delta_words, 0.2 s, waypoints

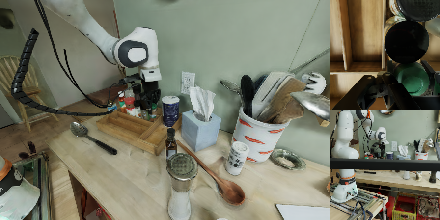R -70 330 566, 0 100 0, 48 0 87, 43. Camera 424, -1 51 86, 100 3 0

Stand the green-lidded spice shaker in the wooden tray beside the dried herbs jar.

R left 2 down 2 near 1 tipaway 0 open 33
